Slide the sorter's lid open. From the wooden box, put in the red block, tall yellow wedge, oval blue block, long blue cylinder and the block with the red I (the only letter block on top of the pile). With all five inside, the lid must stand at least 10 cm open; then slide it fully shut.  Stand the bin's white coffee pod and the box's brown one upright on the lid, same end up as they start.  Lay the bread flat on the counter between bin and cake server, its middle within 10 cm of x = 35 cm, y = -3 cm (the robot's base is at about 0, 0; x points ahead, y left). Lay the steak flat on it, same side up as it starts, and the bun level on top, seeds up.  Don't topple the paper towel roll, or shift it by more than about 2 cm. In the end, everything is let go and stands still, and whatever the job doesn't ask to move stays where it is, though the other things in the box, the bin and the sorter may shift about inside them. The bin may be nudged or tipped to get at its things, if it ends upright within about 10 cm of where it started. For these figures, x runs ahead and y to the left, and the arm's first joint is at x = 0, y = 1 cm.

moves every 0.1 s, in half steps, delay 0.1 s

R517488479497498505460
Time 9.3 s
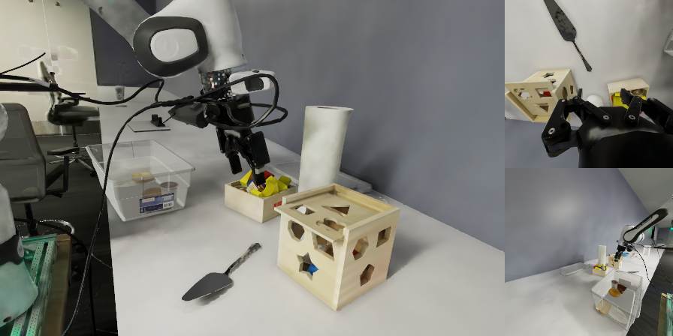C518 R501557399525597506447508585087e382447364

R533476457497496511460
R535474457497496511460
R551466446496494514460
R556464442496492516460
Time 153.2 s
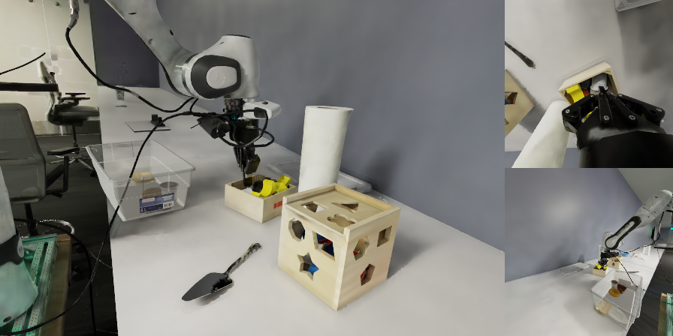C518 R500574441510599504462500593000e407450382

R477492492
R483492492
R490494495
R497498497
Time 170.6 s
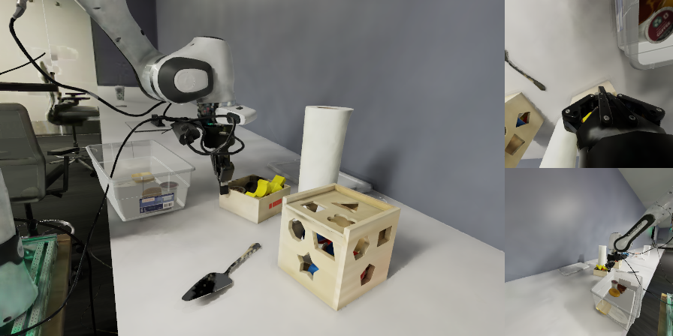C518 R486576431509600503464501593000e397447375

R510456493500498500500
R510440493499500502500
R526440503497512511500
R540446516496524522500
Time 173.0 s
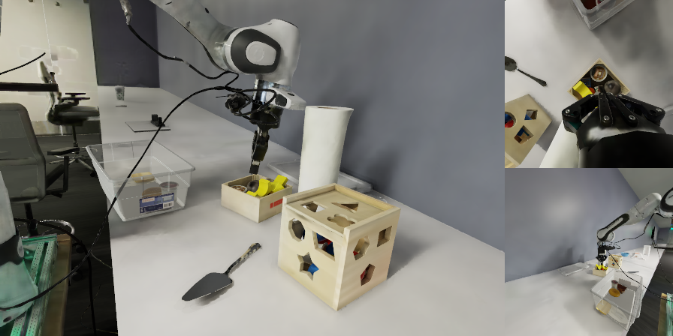C518 R504565441483599498495501600000e417455387

hold
hold
hold
R496504499500498500540
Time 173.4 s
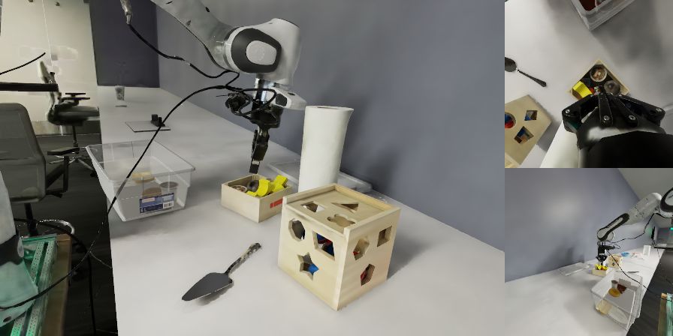C518 R503565441483598498495501600000e417455387

R492508500500498500540
R490510501500500500540
R485512500500500500540
R484516501500500500531
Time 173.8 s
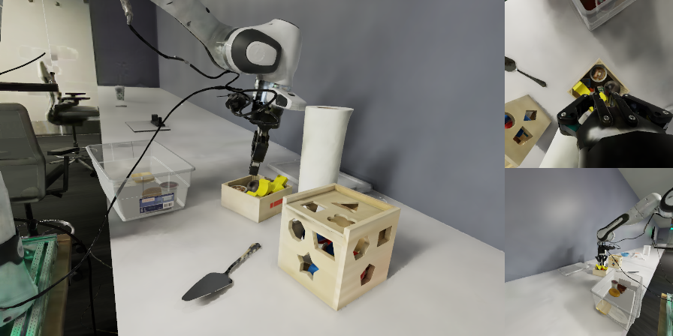C518 R503566441482598498495501600025e417455387

R482518501502500499522
R482528501501500498514
R482534501501500498505
R486536502
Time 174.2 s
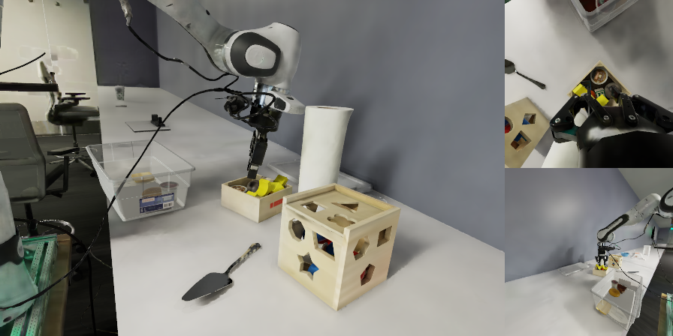C518 R502568440481598498495501600052e418455387

R489530505
R491526507
R491524507
R491524507
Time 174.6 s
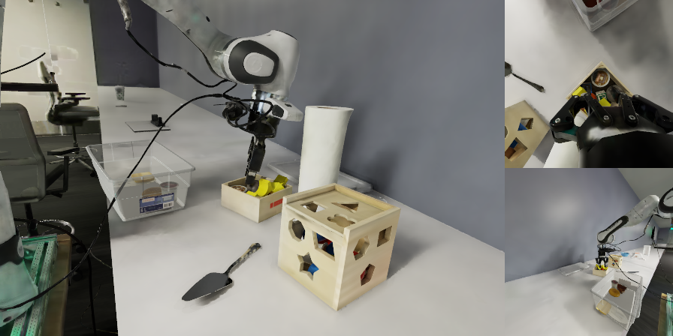C518 R501571440480598498496501600052e418455388

R491526505
R489528505
R491522505
R491516507
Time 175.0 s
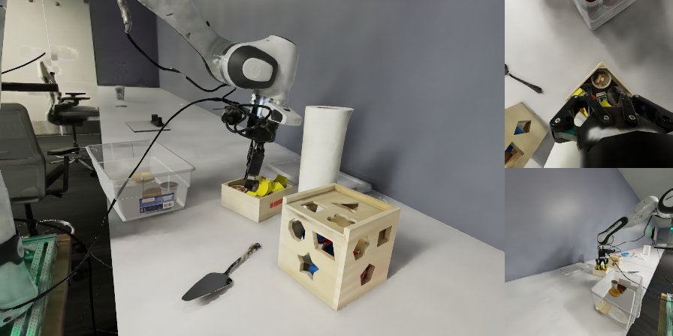C518 R500574440480598498496501600052e419456388

R493510506
R494506508503498495500
R493506506503498495500
R493504504
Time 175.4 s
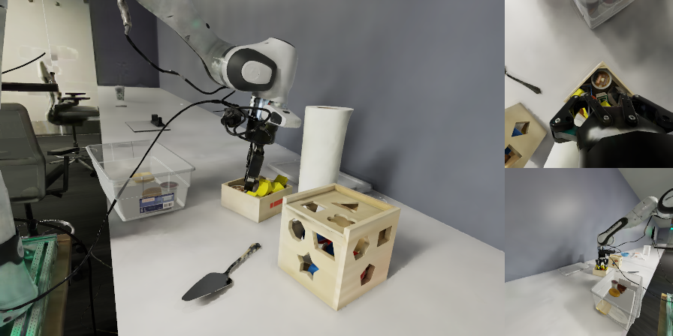C518 R500575440481598498495501600052e419456388

R492502502
R494498500
R495494497
R497492497
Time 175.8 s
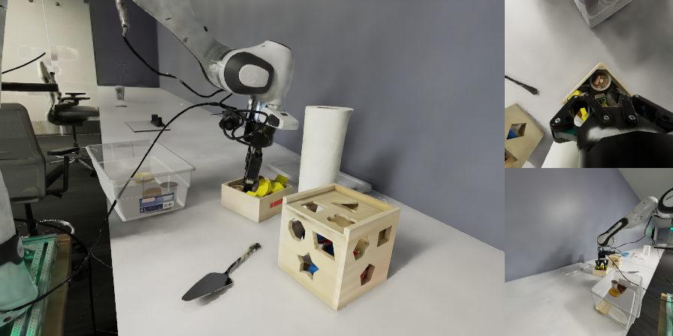C518 R500576441482598499495501600052e419456389

R499492498
R499496498
hold
hold
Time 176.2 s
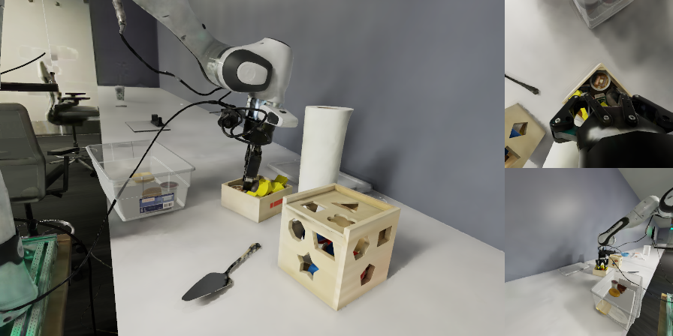C518 R499575441483599499495500600052e418455388

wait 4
R502506499
R502510499
R500516500
R500522500
R502520501
R501520502
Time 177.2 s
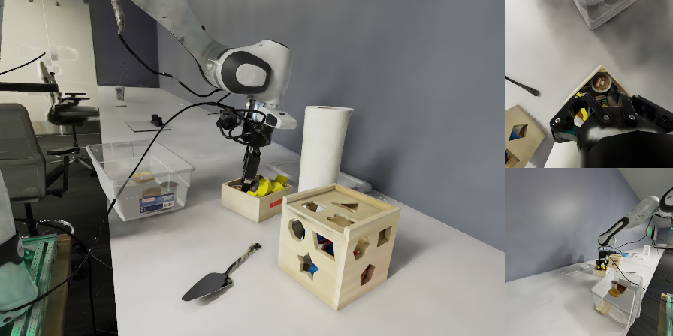C518 R498576440482598499495500600052e418455388

R499518504
R497518505
R495516506
R497514505
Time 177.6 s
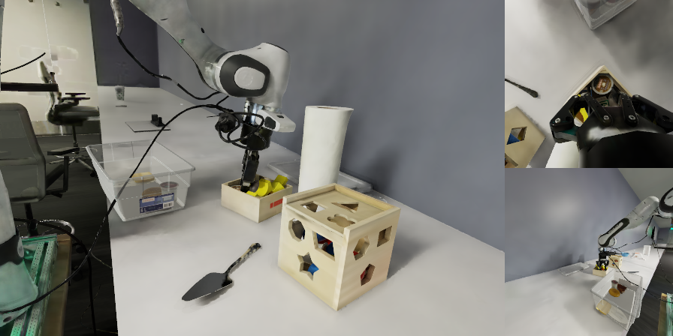C518 R498578440482598499495501600052e418455388

R497512505
R499510504
R502508506
R502506506
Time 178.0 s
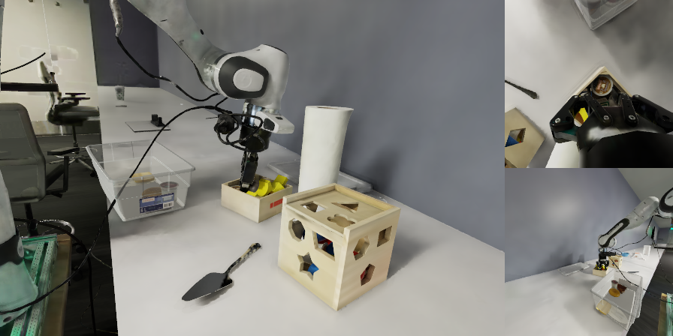C518 R497579440482598499495501600052e418455388

R502506506
R502506506
R502506506
R503504503
R502502501
hold
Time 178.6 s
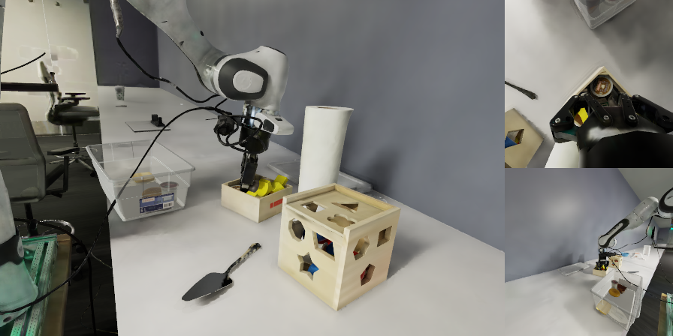C518 R497580440483598499495500600052e418455388

hold
hold
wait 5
R502498501500500500460
R502500501498500501460
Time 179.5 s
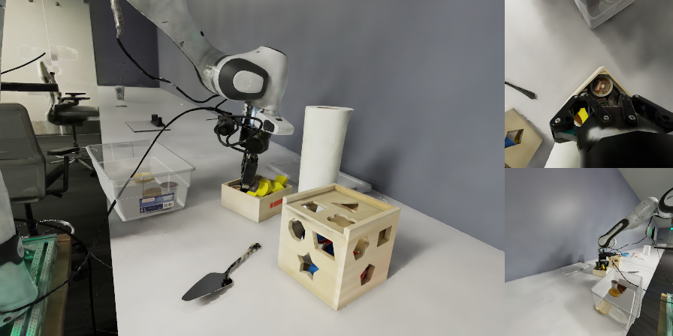C518 R497580440483598499495500600050e418455388

R500500500498500501460
R498502499498500501460
R498502499498500501460
R499502498498500501460
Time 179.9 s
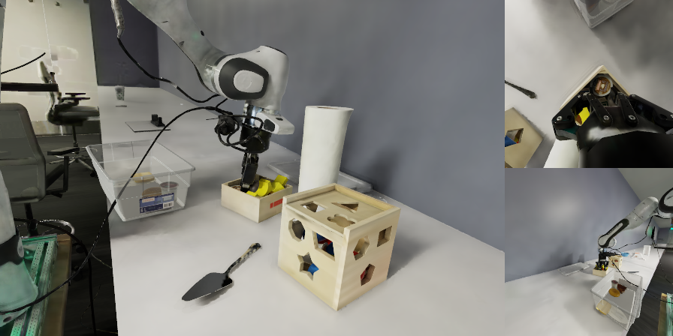C518 R498579441483599499495500600043e418456388

hold
hold
hold
hold
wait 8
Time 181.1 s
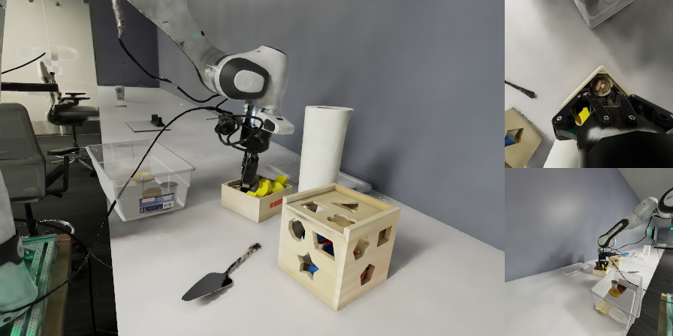C518 R498579441483598498495501600043e418456389

hold
R501482498
R506462498
R508434500
R511406501
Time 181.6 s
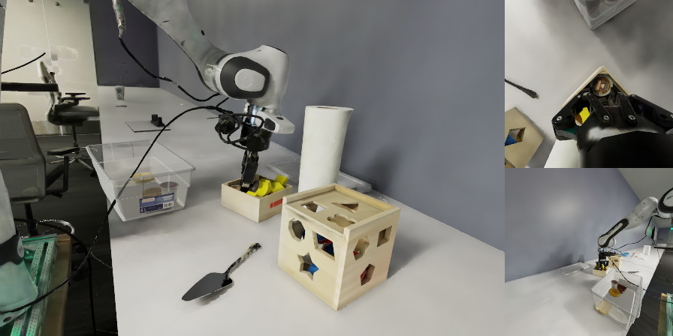C518 R498578440482598497495502600043e418455388

R508382498
R504366493
R506374471
R511388451
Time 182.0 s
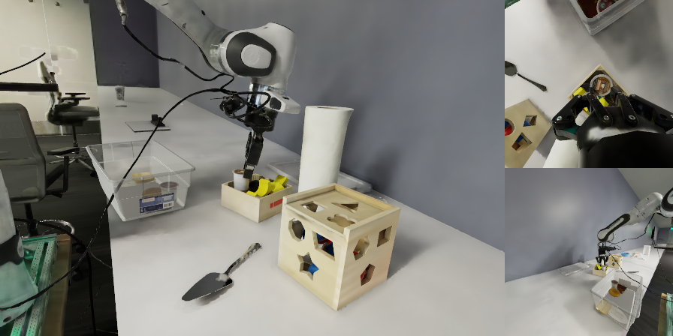C518 R500565440481598497495502600043e416454386

R517412430
R520430417
R523440412506496498490
R516454433506496498490
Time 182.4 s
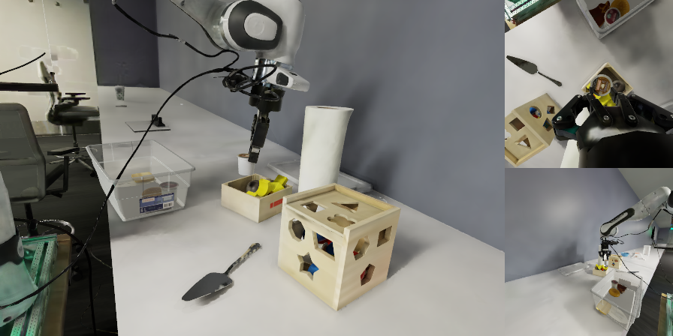C518 R503554430482598496497503600043e412452382

R517454435506494498490
R516450433506494498490
R520446426506492498490
R516452439506494498490
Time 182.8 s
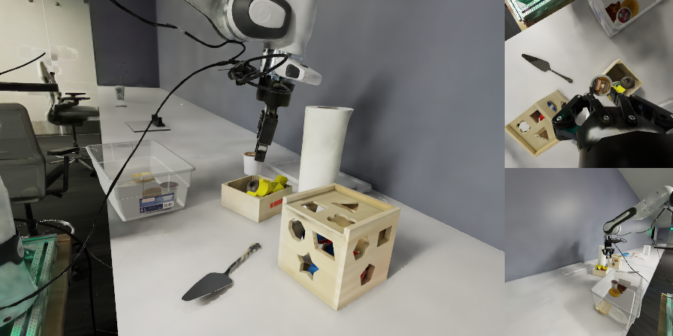C518 R506549419482598496498503600043e411451379

R521452436506494498490
R527452434506492498490
R533452428506492498490
R528458440506492498490
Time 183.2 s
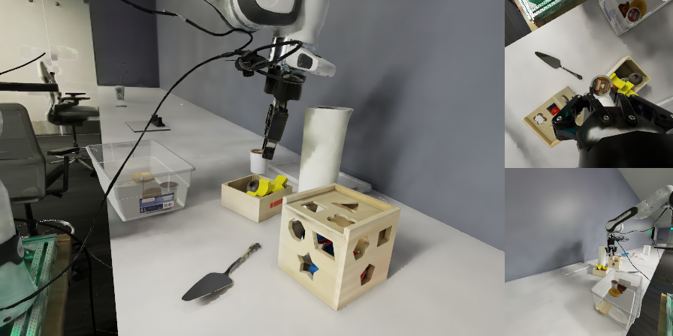C518 R510545410482598496498503600043e411451377

R539462441506494498490
R547466441506492498490
R558468435504492499490
R552474450504492499490
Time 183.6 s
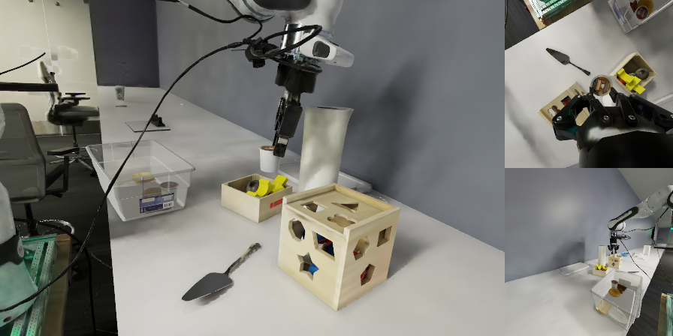C518 R515540399482598497498503600043e412451376

R561478451504494499490
R568482453504492499490
R579482450506492498490
R569484459506492500490
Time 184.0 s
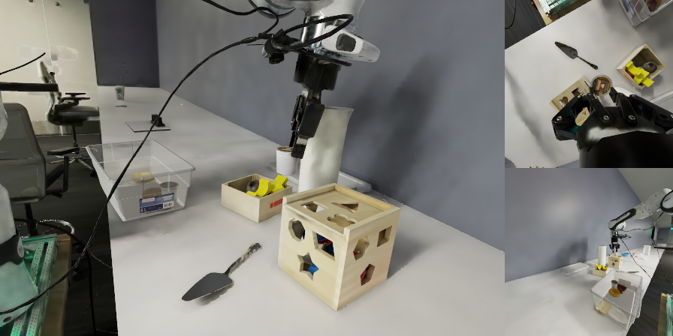C518 R523538390482598496498503600043e418453376

R575488464506494500490
R582490468508494500490
R593490467508494500490
R578490475510494499490
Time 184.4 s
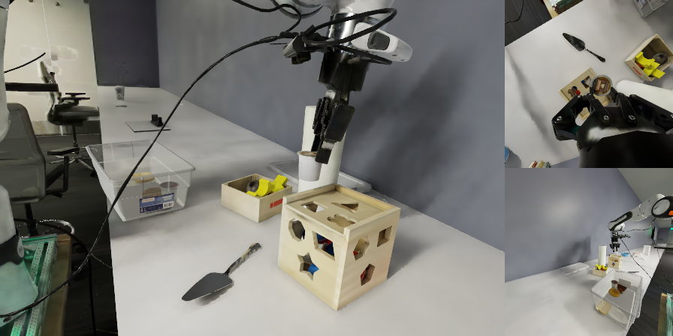C518 R532538383482598495498505600043e426457377

R582492474510494499490
R588492475510494499490
R596490470510494499490
R583490476510494497490
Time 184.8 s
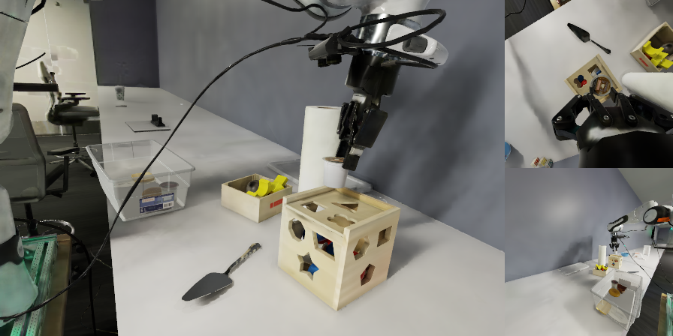C518 R542539377481598494498505600043e436464378

R577498478510492497490
R570504484512492497490
R555500490512492497490
R543508496512494497490
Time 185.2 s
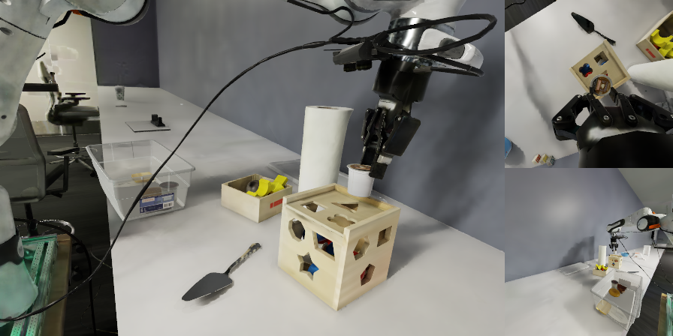C518 R551540373481598494498505600043e445472377

R530512502512494497490
R522514504512494497490
R518510505511494495490
R518508505511494495490
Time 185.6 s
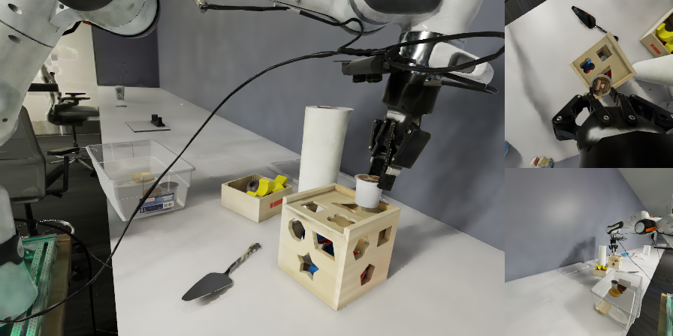C518 R554545372480598494498506600043e448476377

R520506505510494493490
R520506505512494492490
R520508505512494492490
R520506505512494492490
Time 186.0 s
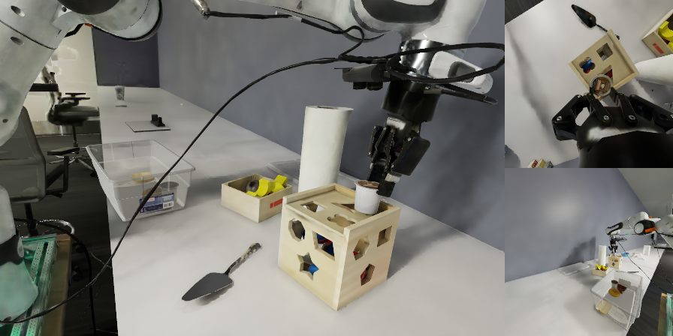C518 R554547372479598494498506600043e449477377

R518502505512494492490
R518500505512494492490
R518500505512494492490
R518500505512494492490
R518500505512494492490
R516500506512494492490
R513500502510496493490
